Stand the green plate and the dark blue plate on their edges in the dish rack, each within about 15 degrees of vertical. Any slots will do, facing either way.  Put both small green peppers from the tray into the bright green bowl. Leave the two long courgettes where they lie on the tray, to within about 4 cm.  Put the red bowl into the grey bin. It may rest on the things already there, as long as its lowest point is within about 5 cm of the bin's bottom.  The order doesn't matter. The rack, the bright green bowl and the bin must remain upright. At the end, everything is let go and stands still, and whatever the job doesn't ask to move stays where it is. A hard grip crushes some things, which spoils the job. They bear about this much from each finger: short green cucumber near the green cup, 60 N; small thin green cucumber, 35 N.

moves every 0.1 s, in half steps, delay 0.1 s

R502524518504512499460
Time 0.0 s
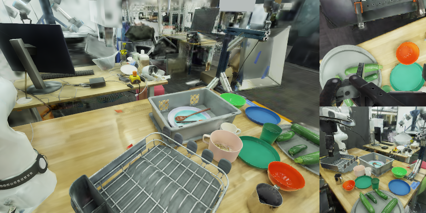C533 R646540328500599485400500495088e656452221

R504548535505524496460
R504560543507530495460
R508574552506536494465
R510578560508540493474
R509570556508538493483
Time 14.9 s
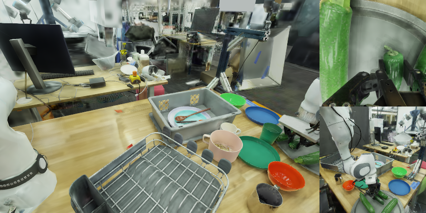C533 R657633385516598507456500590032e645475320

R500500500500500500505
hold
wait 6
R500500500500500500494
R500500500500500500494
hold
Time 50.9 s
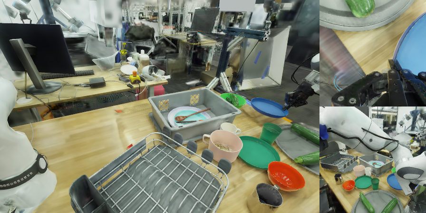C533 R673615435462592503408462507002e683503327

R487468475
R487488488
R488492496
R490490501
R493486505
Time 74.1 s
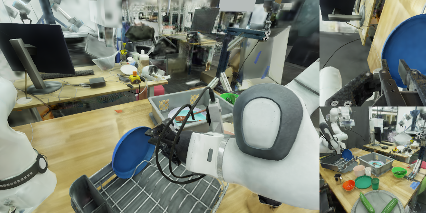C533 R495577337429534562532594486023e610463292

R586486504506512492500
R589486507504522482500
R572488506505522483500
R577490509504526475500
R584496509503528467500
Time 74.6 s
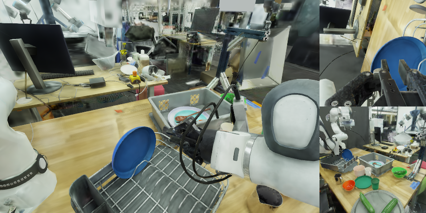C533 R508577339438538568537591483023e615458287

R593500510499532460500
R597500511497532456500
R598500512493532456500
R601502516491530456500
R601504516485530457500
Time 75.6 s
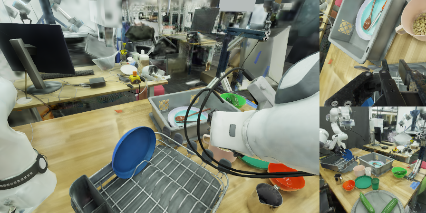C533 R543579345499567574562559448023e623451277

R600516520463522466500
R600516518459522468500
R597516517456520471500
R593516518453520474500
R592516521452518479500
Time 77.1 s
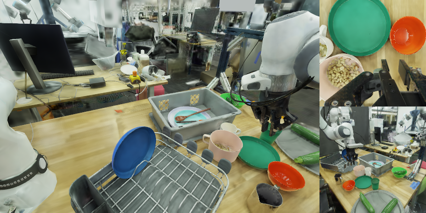C533 R595589355521597492537484409023e636450285

R569548510463516539500
R542538506473510531500
R534542505480508533500
R523542505486508532500
R520544503488508532500
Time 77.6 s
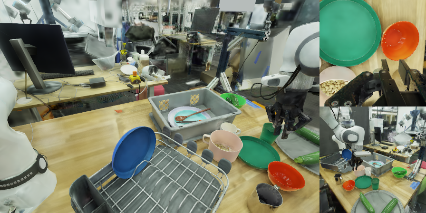C533 R607595357501597475531476408023e642452291

R516538503492506524500
R510540499493504524500e510514528
R502538495497504520500e507514525
R498538494497504520500
R497536492498502518500
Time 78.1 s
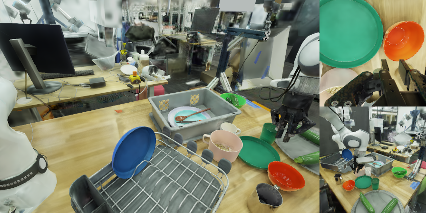C533 R610599357488595472528476407023e644454295

R498534494500502517500
R501532496500502517500
R502532495500502517500
R502530495499502515500
R498524494498500511500
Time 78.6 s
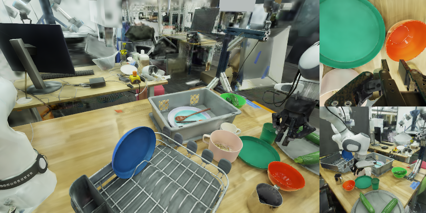C533 R611603357480594473526478406023e646455297

R496520495499498509500
R492514496499496509500
R490512497500496506500
R490512497500496506500
R492512496500496506500
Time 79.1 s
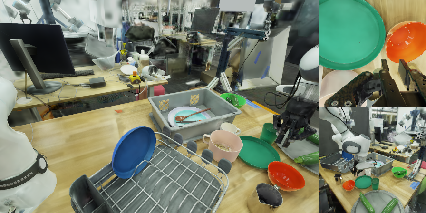C533 R612604357478594473526478406023e646455298

R492510496500498506500
R497508497
R500506500
R500502500
hold
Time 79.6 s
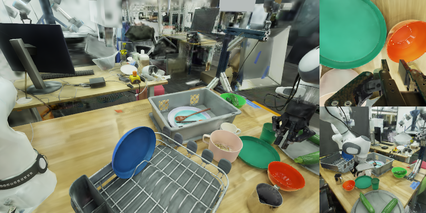C533 R611606356476593472527479406023e647456299

hold
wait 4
R495526493
R492554484
R491566480
R487580475
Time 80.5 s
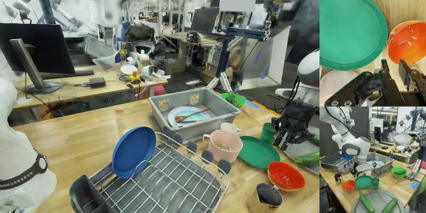C533 R611610355476593473527480406023e647458302

R486584477
R487576481
R488568483
R489556487
R492546490
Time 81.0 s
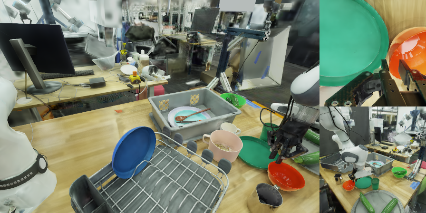C533 R609623351475593473527479406023e648464309

R494532496
R496520499
R497510503
R496506506
R496506506
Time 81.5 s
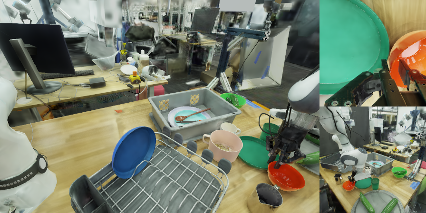C533 R609626350475593473527479406023e648466312

R497506503
R501506502497498499476
R503506501497498499476
R502504499497500499480
R501500497497500499489
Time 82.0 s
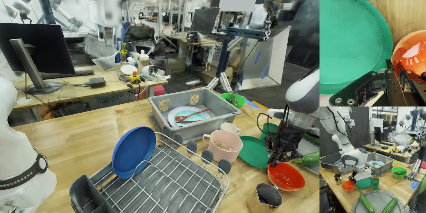C533 R608627351476593473527480406004e647467313

R501500497498500501495
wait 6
R501488497
R501478497
R500458500
R499436503
R496408506
R494384508
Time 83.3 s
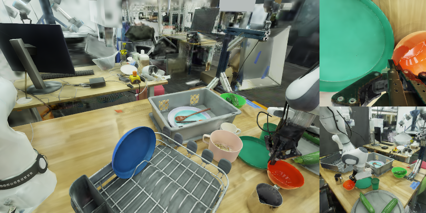C533 R608624352476593473528480406003e647465311

R487370517
R483364523
R488396513
R494432500497504497496
R500466487495504498496
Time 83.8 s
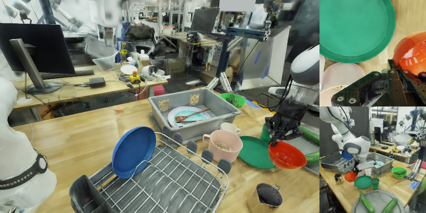C533 R605606359476593474530481406003e645458301

R502484480495504498496
R502488480495504498496
R502488482495504498496
R503488484495504498496
R504488488
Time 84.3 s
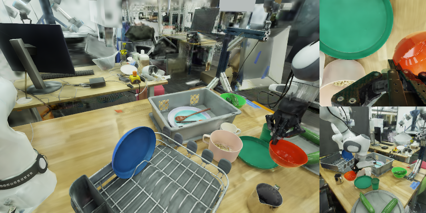C533 R604604358476593472529480406003e645456299

R506490494
R508492497
R506496498
hold
hold
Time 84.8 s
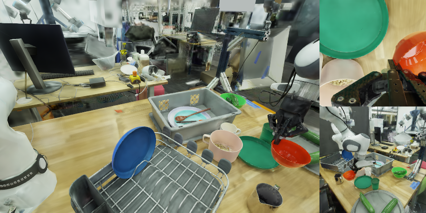C533 R605602356476593472527479406003e646455298

hold
R501504502
R501504502
R501504502
R501504502
R499502503
R499502503
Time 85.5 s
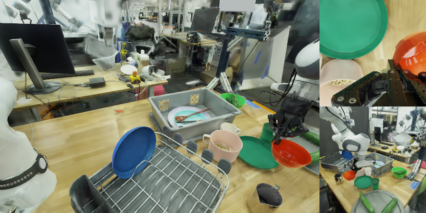C533 R605602356476593472528479406003e645455297

R499502503
R499502503
R499502503
R499502503
R499502503
R481468524500516500496
R463432545500530500496
R448420563500536500496
R437418569501536502496
R432426566499536504496
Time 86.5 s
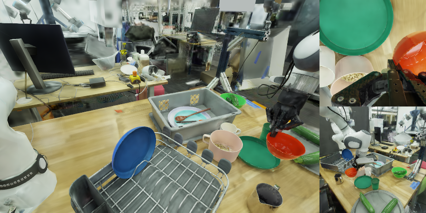C533 R601595364475594476513479403003e645455296

R446450544499526504496
R444460545498526505496
R441466550498528505496
R433464562498532507496
R443474550496524508496
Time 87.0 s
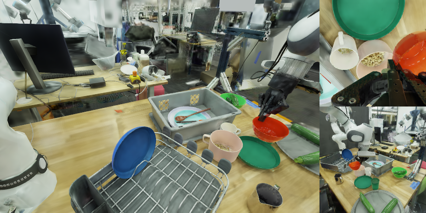C533 R594587373472594482498480402003e643454296

R439480555496526508496
R436482560496528508496
R428482572496532508496
R442488558498524505496
R440492564498526505496
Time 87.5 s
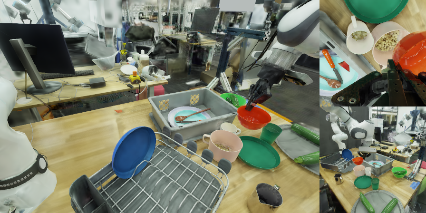C533 R584582383468594486482480404003e642456299

R440494570499528504496
R433494581499532504496
R447498565501524504496
R444506570503524501496
R442510577503528501496
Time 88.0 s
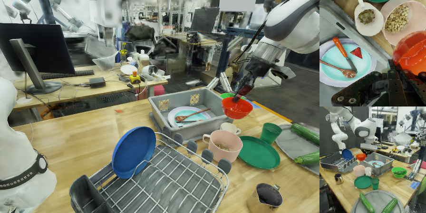C533 R574579394465593490466478409003e639461305

R436512588503532501496
R449514573504524501496
R447524574504524499496
R447530578504526499496
R439534587504530499496
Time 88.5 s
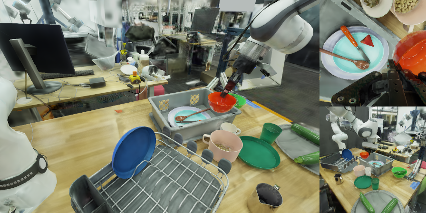C533 R566580403464593496452478415003e635466310

R450530570504522501496
R450544568504524501496
R452556570504526501496
R448568575504530499496
R457556559504522499496
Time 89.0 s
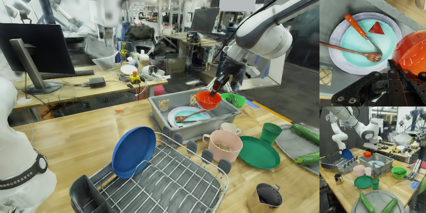C533 R558585414463593502439477424003e630474316

R462568554504514499496
R467576550506508498496
R469588551506506500496
R475572543506504500496
R477578536506502500496
